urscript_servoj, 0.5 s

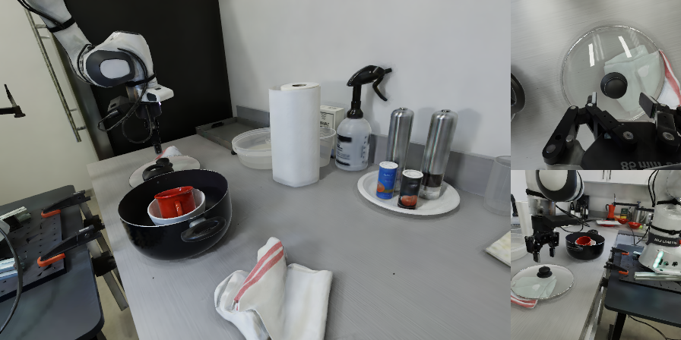R joints 27 17 -5 -142 14 160 23, 450 182 112, 0 9 -100, 25 96 9, 70. Camera 250 -668 387, 51 74 -43, 79 -60 -9
servoj([0.4648, 0.2983, -0.0865, -2.4702, 0.2517, 2.7931, 0.3966])
rq_move(52)

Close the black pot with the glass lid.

servoj([0.4980, 0.3648, -0.0901, -2.4763, 0.2624, 2.9035, 0.4150])
rq_move(53)
